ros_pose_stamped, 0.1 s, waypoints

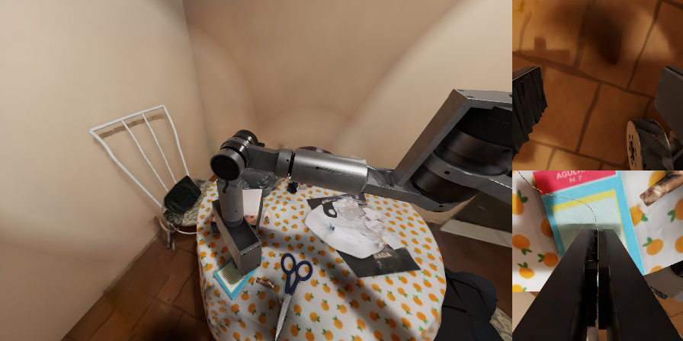R 583 49 61, 0 0 -100, -85 -53 0, 1. L 403 448 -398, 23 1 -97, -2 -100 -1, 72. Base. Camera 364 0 510, 80 1 -60, 2 -100 0
right_pose: {position: {x: 0.5829, y: 0.0491, z: 0.0612}, orientation: {x: -0.874, y: 0.486, z: 0.001, w: 0.001}}
right_gripper: {position: 0.0011}
left_pose: {position: {x: 0.4031, y: 0.4481, z: -0.3977}, orientation: {x: -0.993, y: 0.012, z: -0.115, w: 0.005}}
left_gripper: {position: 0.0720}
base: {forward: 0.0000, left: 0.0000, turn_left: 0.000}

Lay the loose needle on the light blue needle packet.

right_pose: {position: {x: 0.5839, y: 0.0561, z: 0.0330}, orientation: {x: -0.879, y: 0.476, z: 0.001, w: 0.001}}
right_gripper: {position: 0.0000}
left_pose: {position: {x: 0.4041, y: 0.4475, z: -0.3976}, orientation: {x: -0.993, y: 0.012, z: -0.116, w: 0.005}}
base: {forward: 0.0000, left: 0.0000, turn_left: -0.001}
